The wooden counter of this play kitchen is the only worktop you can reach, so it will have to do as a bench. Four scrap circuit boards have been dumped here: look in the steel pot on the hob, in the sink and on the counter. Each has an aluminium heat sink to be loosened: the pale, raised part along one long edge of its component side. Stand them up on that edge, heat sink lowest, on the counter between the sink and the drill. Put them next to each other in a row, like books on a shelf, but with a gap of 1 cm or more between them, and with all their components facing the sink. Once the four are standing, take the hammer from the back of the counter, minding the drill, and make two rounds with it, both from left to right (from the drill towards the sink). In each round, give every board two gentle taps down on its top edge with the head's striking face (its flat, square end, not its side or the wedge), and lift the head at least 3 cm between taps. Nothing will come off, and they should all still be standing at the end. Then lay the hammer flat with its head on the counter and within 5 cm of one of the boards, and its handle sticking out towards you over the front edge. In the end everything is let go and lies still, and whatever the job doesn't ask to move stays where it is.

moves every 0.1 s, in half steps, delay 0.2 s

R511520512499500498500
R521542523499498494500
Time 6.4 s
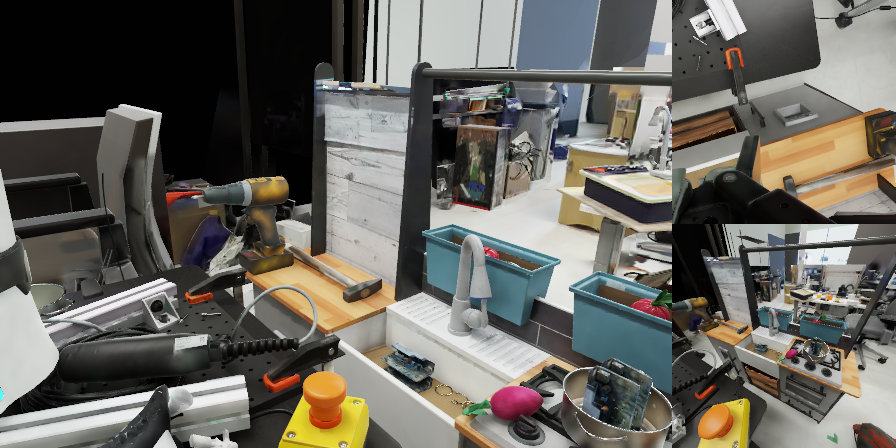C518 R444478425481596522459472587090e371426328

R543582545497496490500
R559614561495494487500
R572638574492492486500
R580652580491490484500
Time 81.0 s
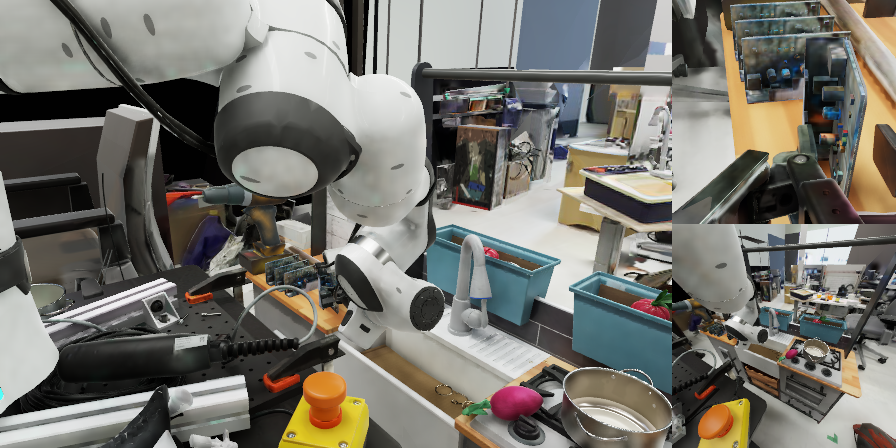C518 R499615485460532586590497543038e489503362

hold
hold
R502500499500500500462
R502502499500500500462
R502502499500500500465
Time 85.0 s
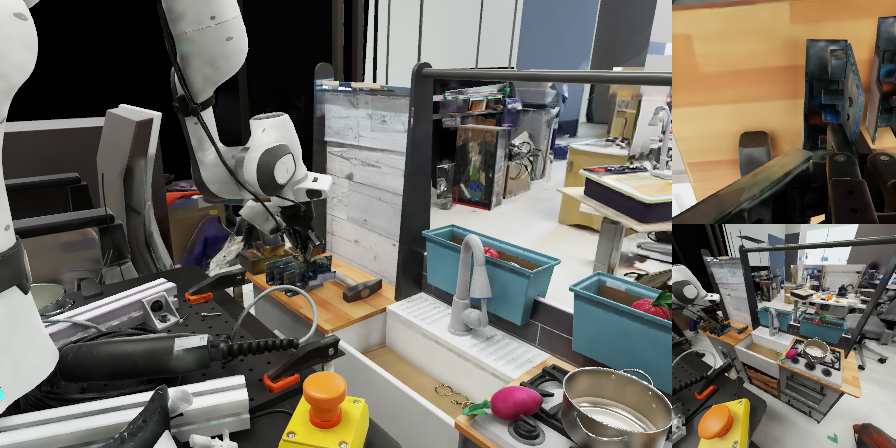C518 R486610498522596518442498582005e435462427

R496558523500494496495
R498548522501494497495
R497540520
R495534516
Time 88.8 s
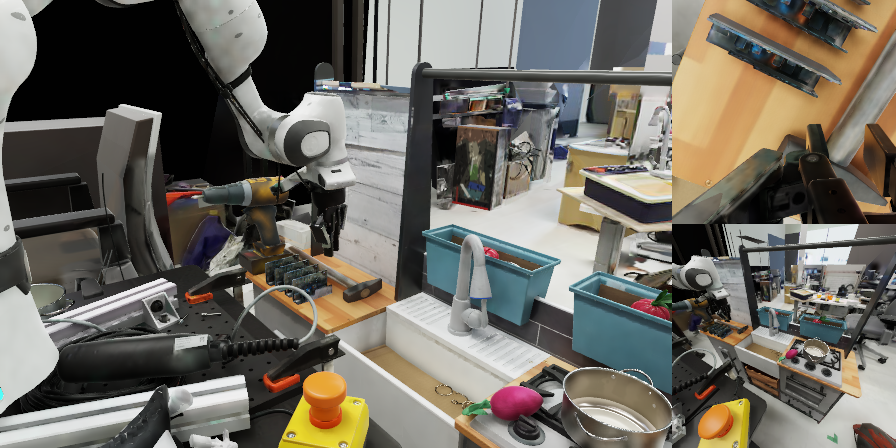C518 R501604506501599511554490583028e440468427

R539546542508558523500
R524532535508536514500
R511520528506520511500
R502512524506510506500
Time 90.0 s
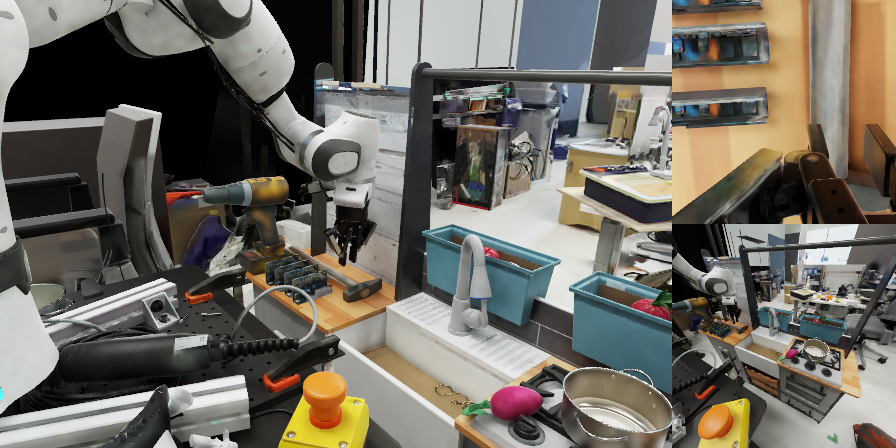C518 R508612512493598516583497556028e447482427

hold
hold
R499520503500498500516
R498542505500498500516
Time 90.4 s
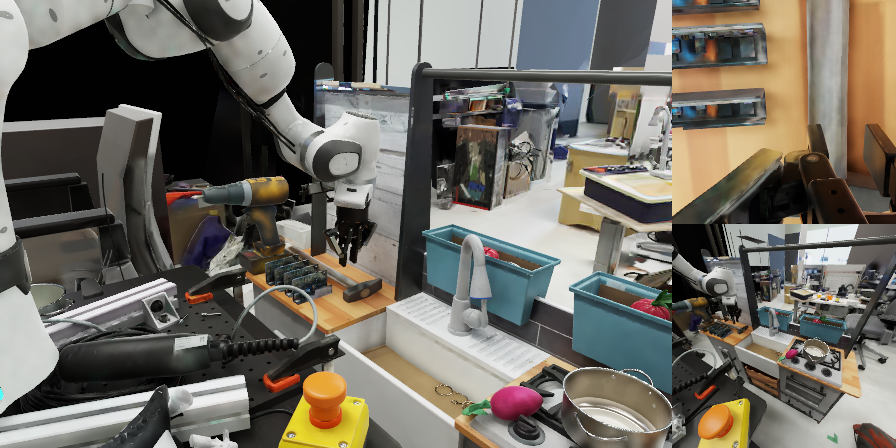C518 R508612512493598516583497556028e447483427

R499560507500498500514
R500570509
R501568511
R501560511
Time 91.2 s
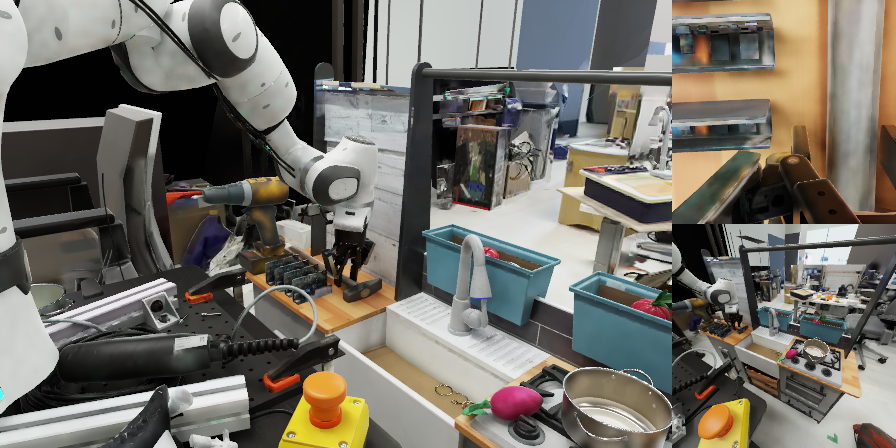C518 R506626512492599515582498558044e448495428

R505504509
R504500507
R503500505
R503500505
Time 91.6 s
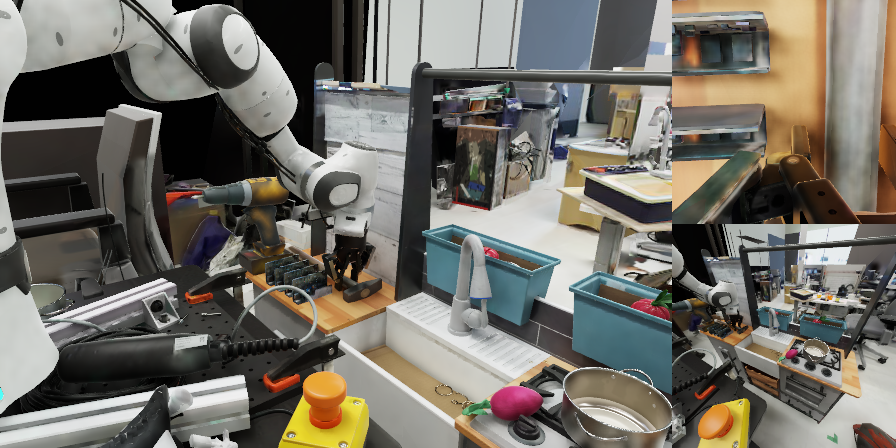C518 R507628512492598515581498558044e448498427

R502502504
hold
hold
hold
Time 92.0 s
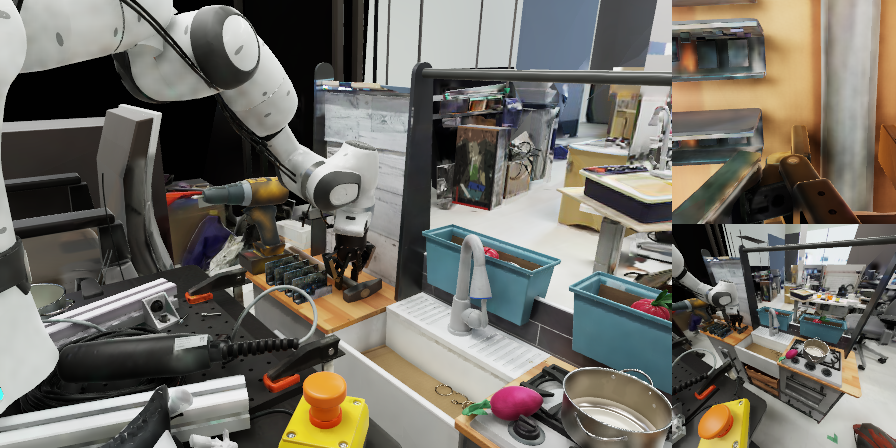C518 R507627513491598516582498557044e448498427

hold
hold
hold
hold
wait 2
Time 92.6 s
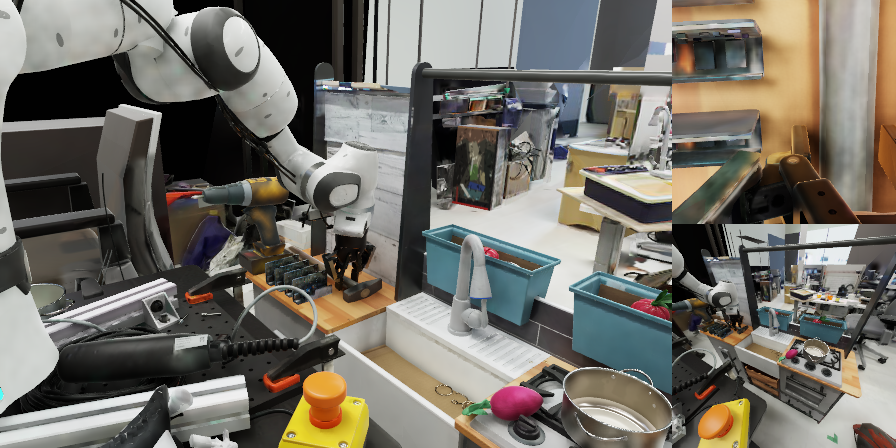C518 R507628513492598516582497557044e448498427

R500500500500500500460
R500500500500500500460
R500500500500500500460
R500500500500500500469
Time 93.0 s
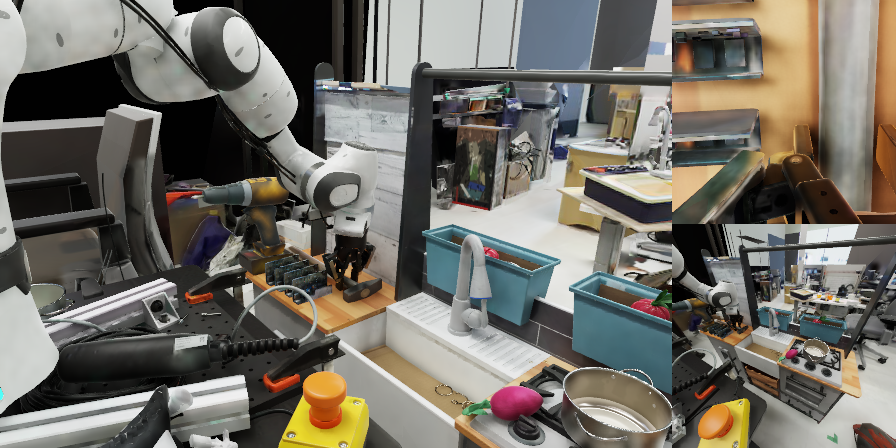C518 R507628513492598516582497557031e448498427

R500500500500500500469
R500500500500500500469
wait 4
R502480495
R504460491
R501430490509504504490
R497398490515506510490
R489384492527508520490
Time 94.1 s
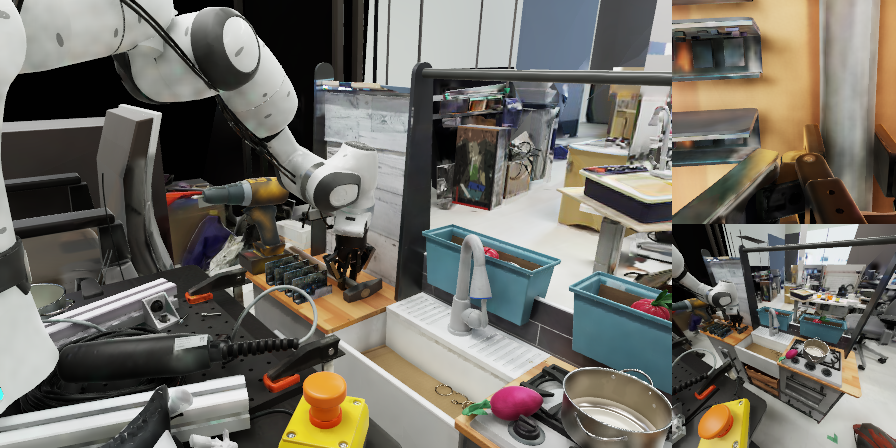C518 R508627513493598517583496556030e449496427

R481380494537506526490
R476392493542504527490
R473408488545504528490
R468420488545502528490
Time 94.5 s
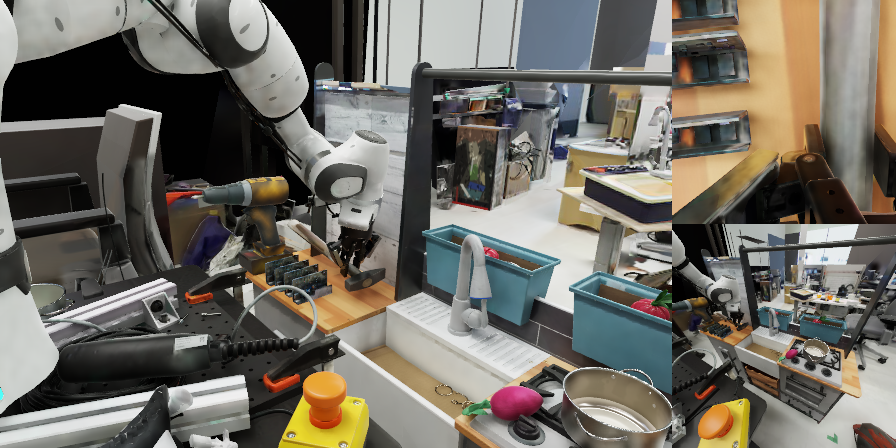C518 R509616514486594532586496551030e455487422

R466426489546502525490
R467428493546502525490
R466426496547504524490
R461424496550502521490
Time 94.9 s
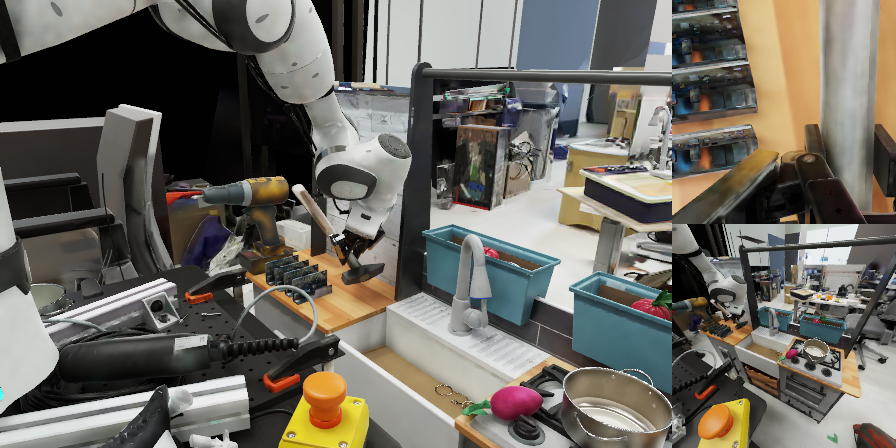C518 R508610514475581553588497547030e465481413

R457420496553498517490
R443420492557490503490
R431420490559486491490
R417426486558478473490
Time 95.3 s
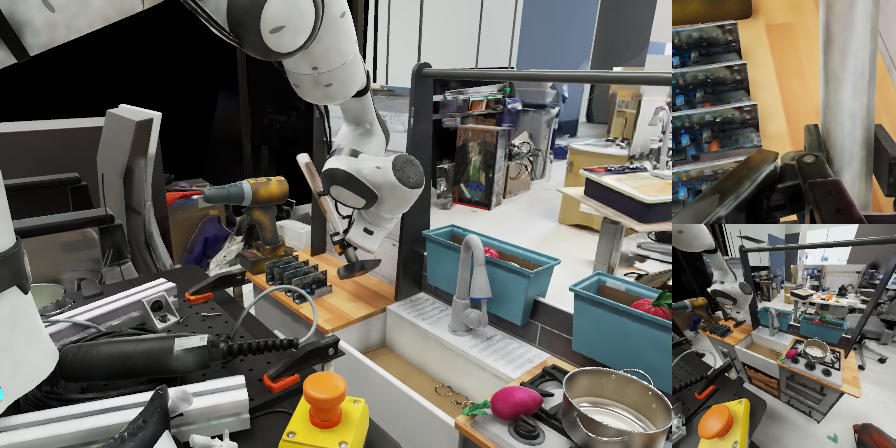C518 R506602513470563572589492544030e475480401

R408434482553476460490
R403442480549474448490e524468432
R398446480546474446490e519472439
R397454483544474442490
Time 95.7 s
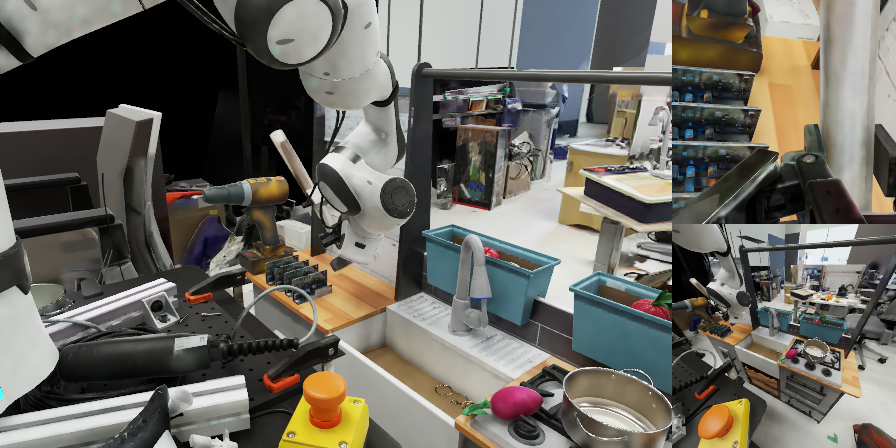C518 R498594512472545585581464546030e481479389

R396458484544474442490
R396466488545476441490
R395474491545476441490
R392482498548476442490
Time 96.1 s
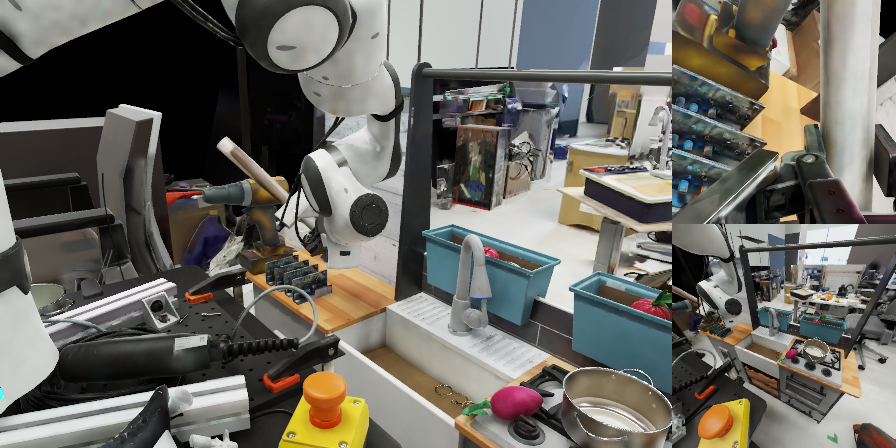C518 R487590510473535590559433544030e484480381

R390486503551476443490
R388490508551476443490e506538494
R388494511552476444490e503540505
R395494512546478447490
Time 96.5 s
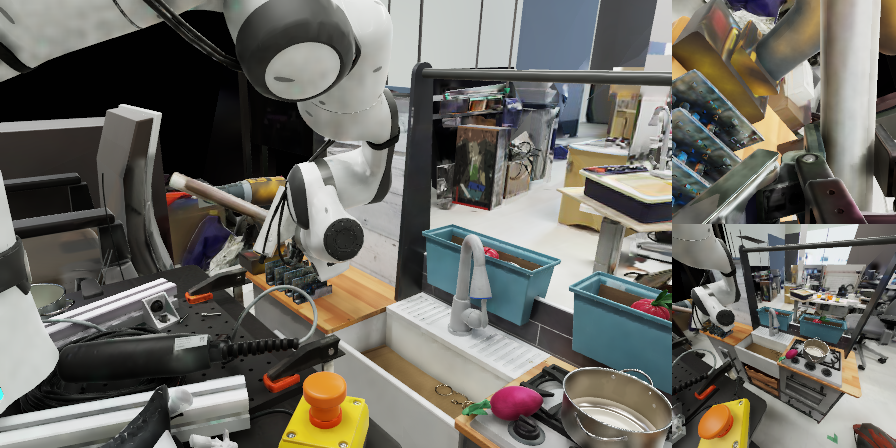C518 R475590510470524593530410532030e486486377

R399496512544480451490
R413496508535482460490
R426494506528484469490
R444492506519488481490
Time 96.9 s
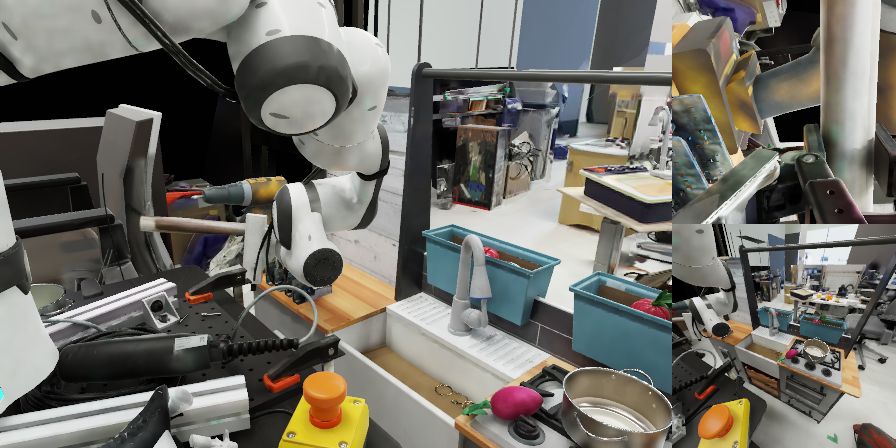C518 R464592512467512593504401514030e487493377

R457488505512492489490
R464486501510492493490
R466484500507492496490
R464484501508492498490
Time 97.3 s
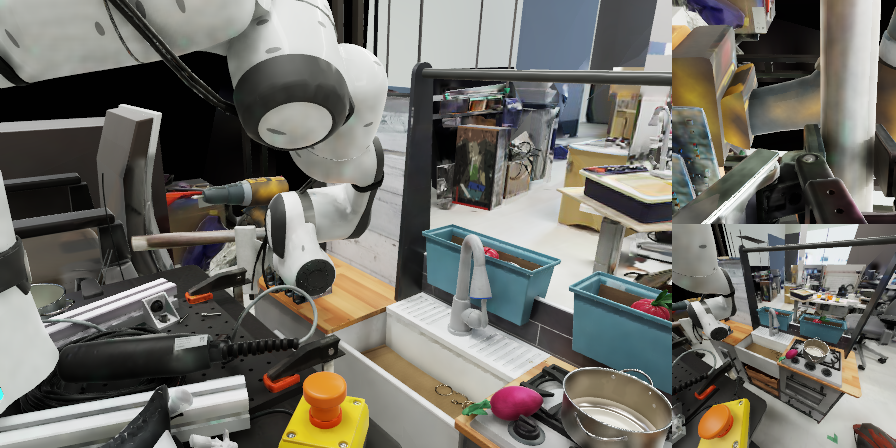C518 R462593512466510593496401509030e487495378

R463486500506492499490
R465490499504494498490
R473492496
R485492494
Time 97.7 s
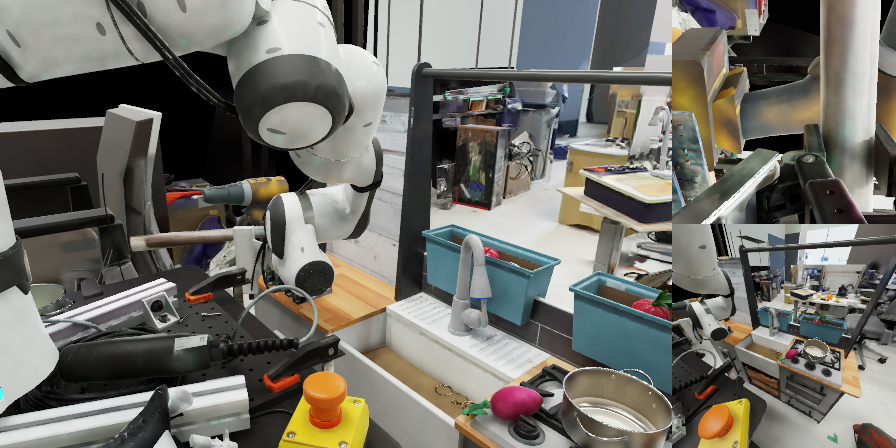C518 R459592513464508593495400506030e486495379

R498492492
R505494493
R506496494
R505496497
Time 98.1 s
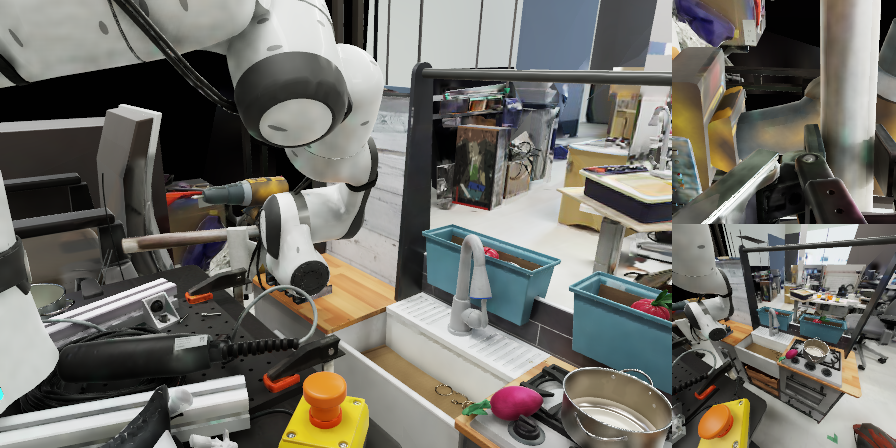C518 R457591513462508592494400506030e486495380

hold
hold
hold
hold
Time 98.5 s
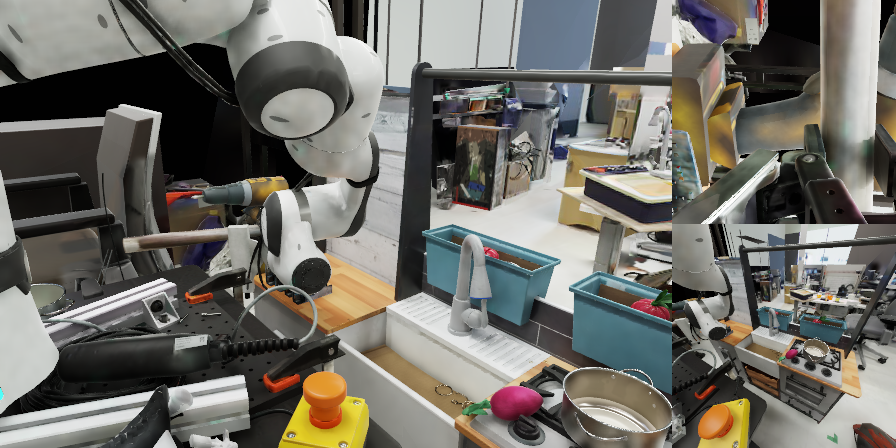C518 R457590512463508592494400507030e486493380

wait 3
R483506523
R468510545
R450516566
R439522584497500499490e470532575
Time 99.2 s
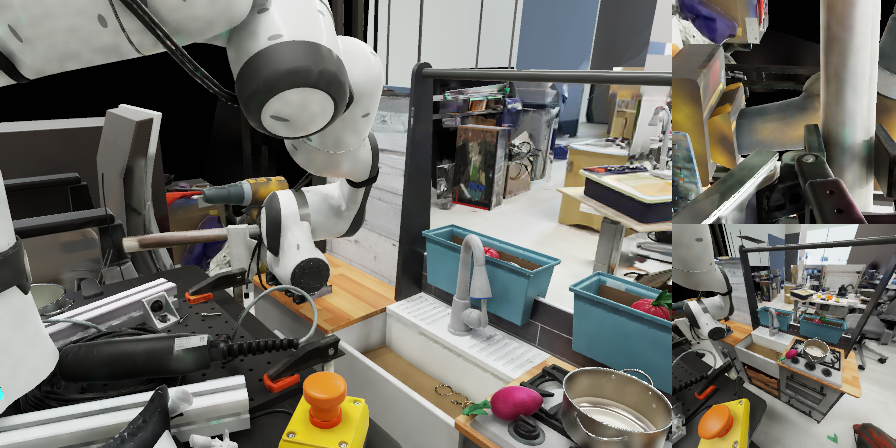C518 R456590513463508593494400507030e486494381

R452526574e471526573
R466526559
R489558538
R504590520
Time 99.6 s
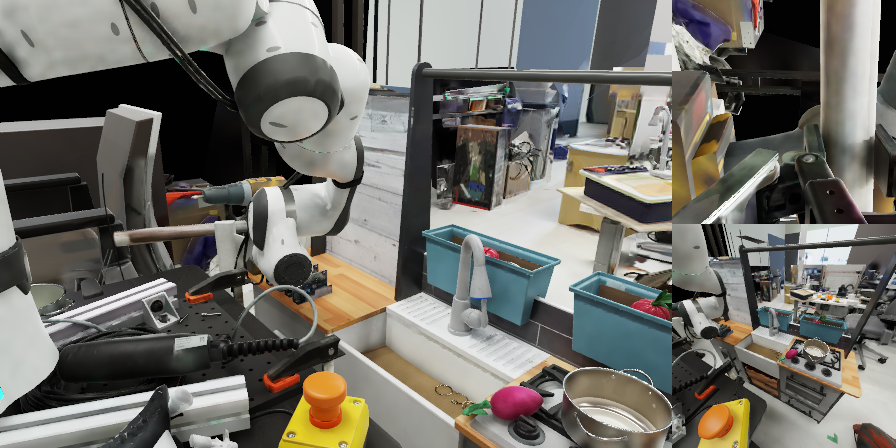C518 R447590522462507592495400506030e483496388

R512612509e472566545
R510618506e468572545
R503588510
R500556516
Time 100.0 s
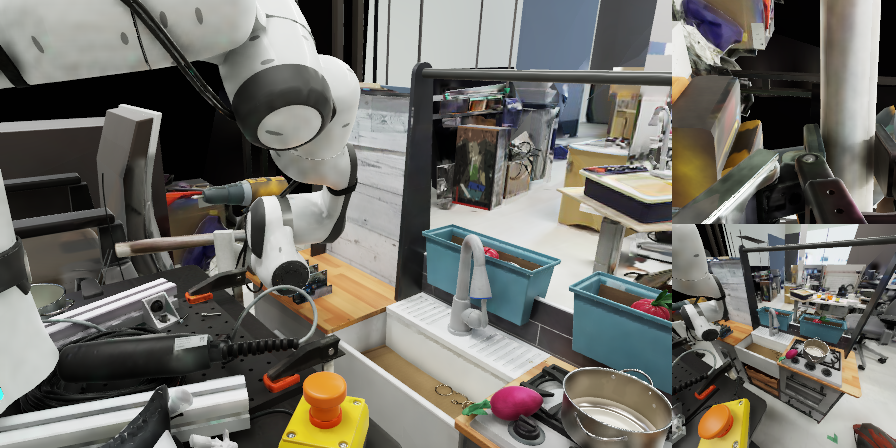C518 R448601522463510592493401507030e481499393

R498478522
R500426516
R498414513
R495414503493496499490e508416493
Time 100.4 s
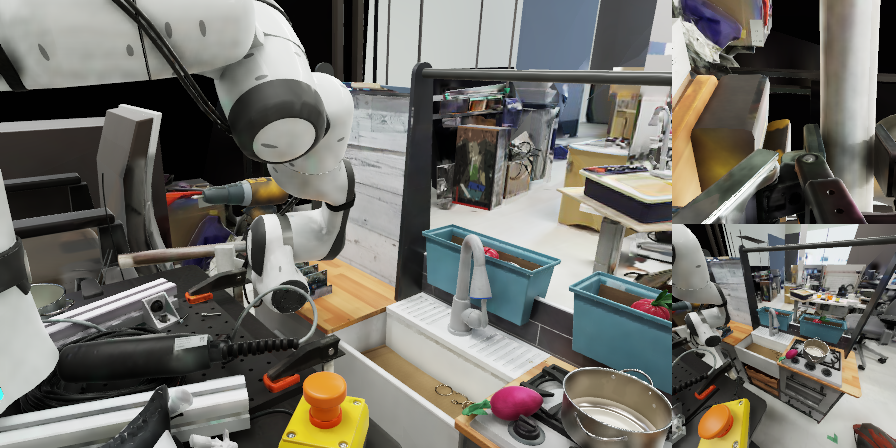C518 R448602524464507593495400505031e479501395

R492488493492496498490e498464508
R491560487493496499490
R490602485491496500490
R490618490495498503490
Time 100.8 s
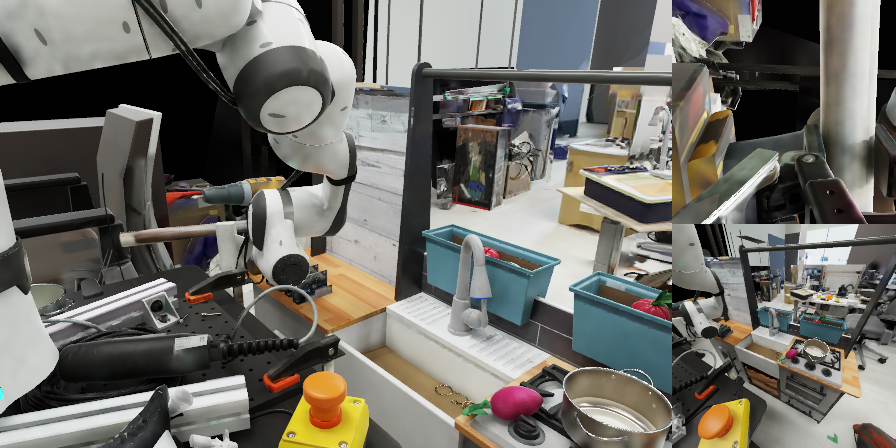C518 R449594526464508593493400505031e480496395

R492588502
R492556511e479544528
R492478515e491480516
R493428513497496499490
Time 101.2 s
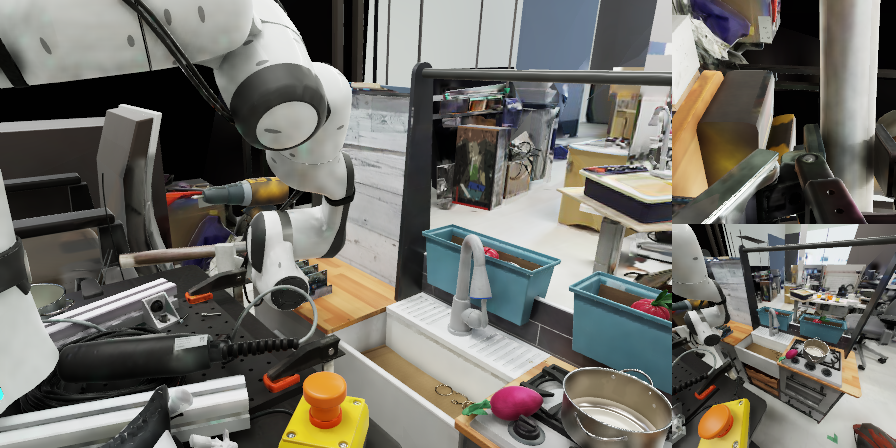C518 R449604523465508593495400506031e478499397

R510414490495496498490
R525414462495494498490
R531450444493494499490
R534484436492496502490
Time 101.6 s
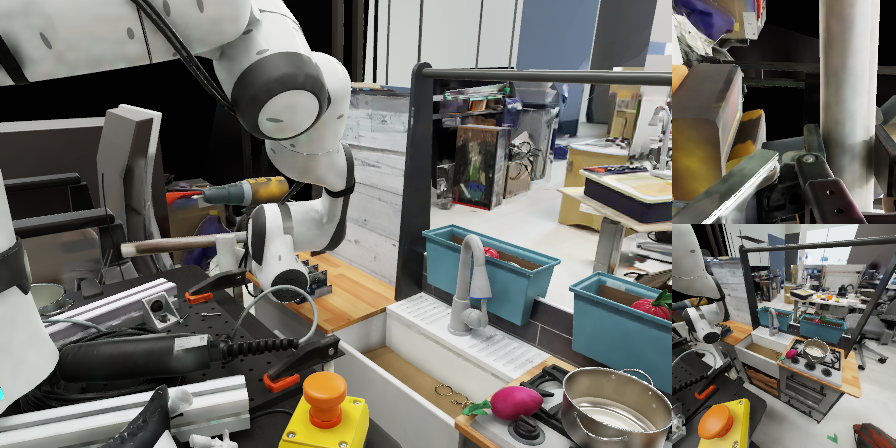C518 R450595525465507593493400505031e479495396

R518538449493496504490
R498578467496494505490
R486596483497492504490
R483604498498494505490
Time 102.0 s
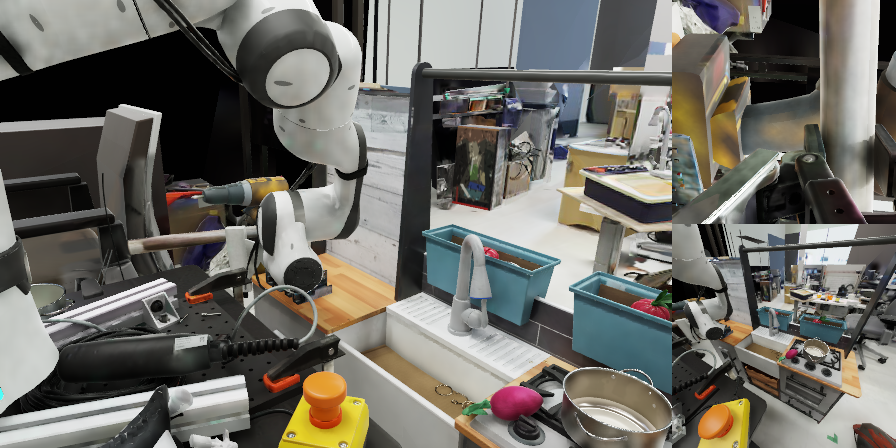C518 R457595517466510593492401508031e481490393

R486580508500494504490
R489554513500494504490e483548527
R491478516499494503490e492484515
R492426514496494500490
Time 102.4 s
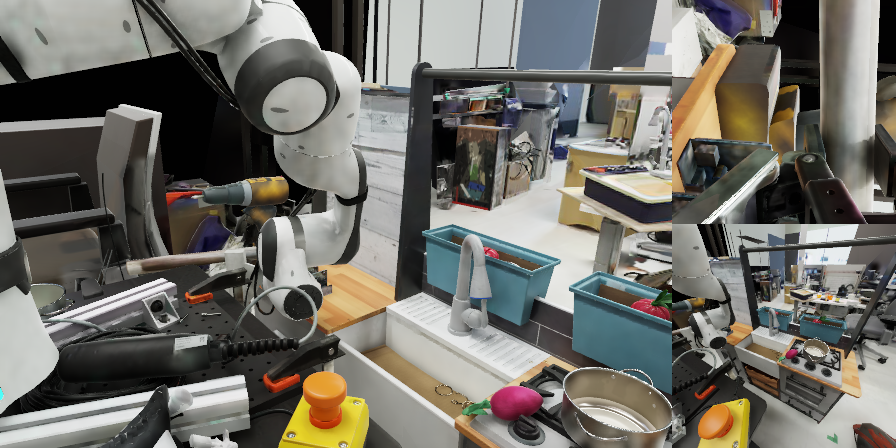C518 R456605515465508593494400506031e481495394

R492412511494494501490
R490412503494494501490
R490486494492494502490
R489558488490496503490
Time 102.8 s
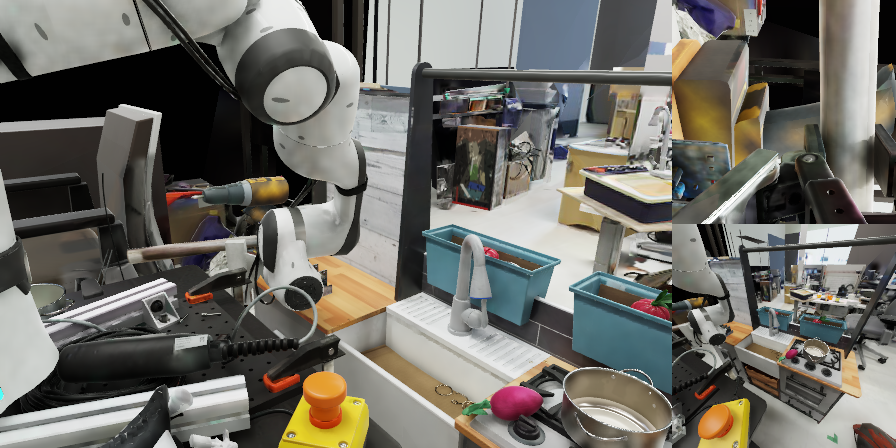C518 R456595518464506593493400504031e480492394

R491600487491498505490
R490620490493498504490
R492592502
R491560509e486554524
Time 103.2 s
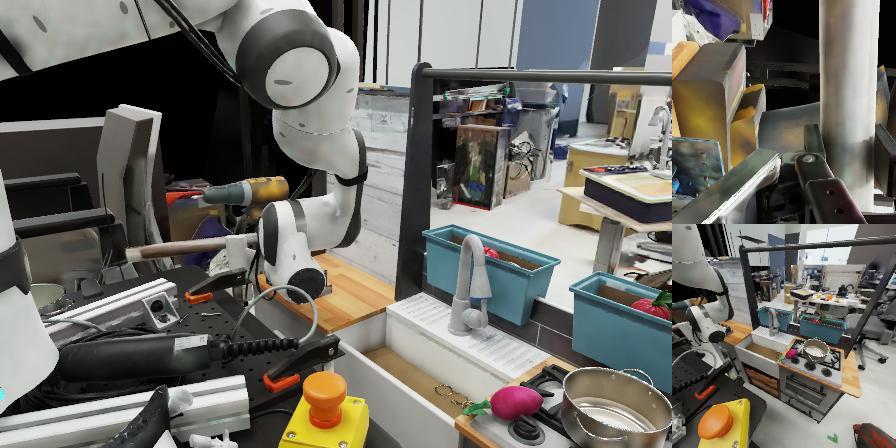C518 R456601515465510593493401508030e480491394

R491480516e493486513
R492426514497494499490
R507414492496494500490
R523414467496494500490
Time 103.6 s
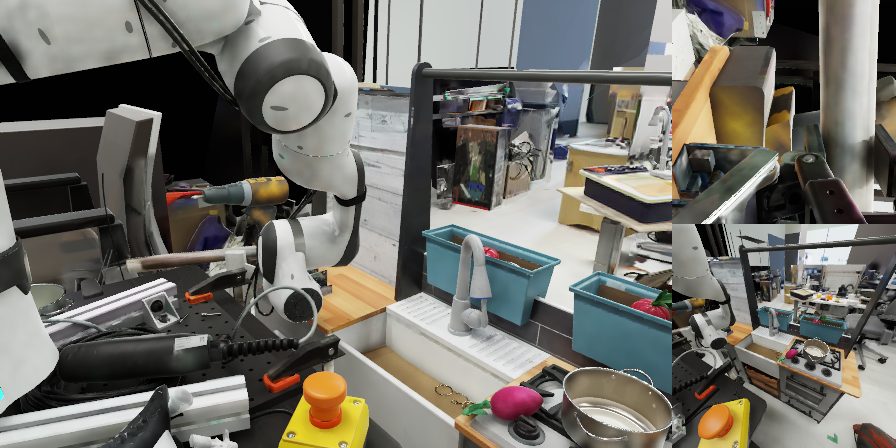C518 R456603516465507593494400506031e480494395

R519444460494496501490
R512472464493498504490
R497492474493496504490
R488502486494496506490
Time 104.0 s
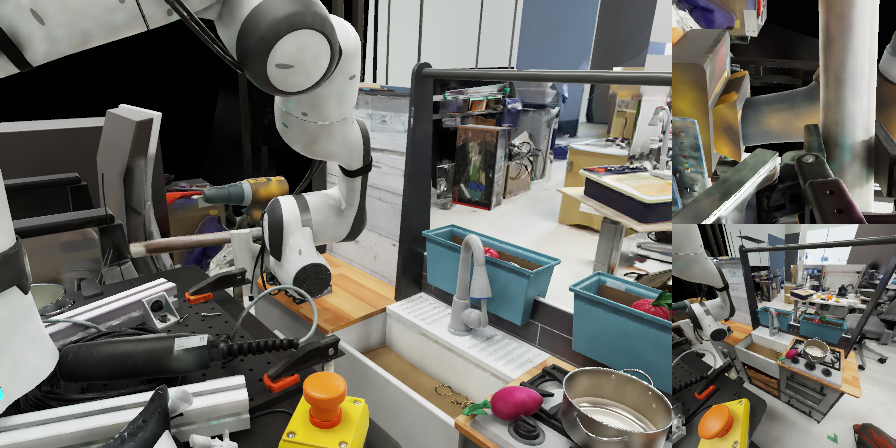C518 R460592514465508593492400505031e481486393

R483504493496496505490
R486502496496496505490
R492502498496496502490
R496500500
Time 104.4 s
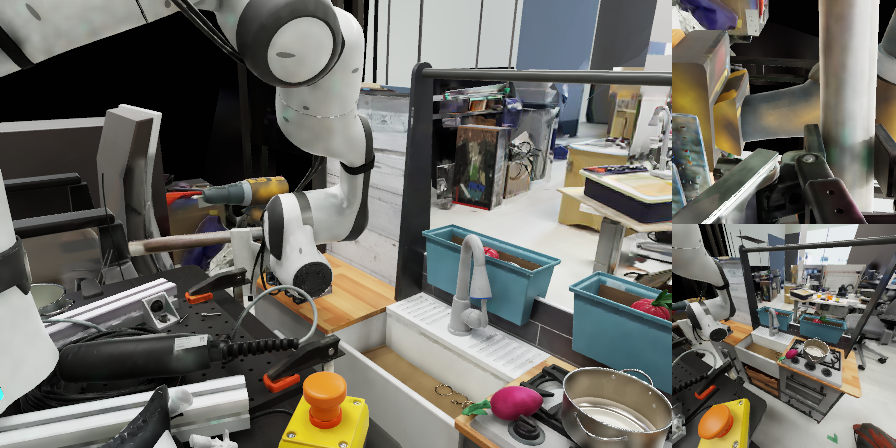C518 R459592512465508593494400507031e481484391

hold
R507506492
R515512482
R515512482
